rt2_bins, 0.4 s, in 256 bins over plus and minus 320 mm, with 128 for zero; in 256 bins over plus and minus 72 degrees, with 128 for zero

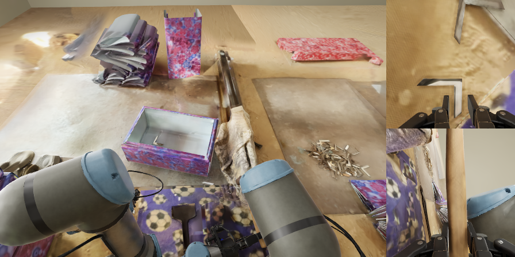R 141 -216 148, 33 -94 0, -17 -5 98, 28. L 320 347 15, 0 0 -100, 71 -71 0, 30. Camera -80 52 1005, 68 -2 -73, -3 -100 0

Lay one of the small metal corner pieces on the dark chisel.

0 128 128 128 128 128 128 255 128 128 126 128 128 128 168
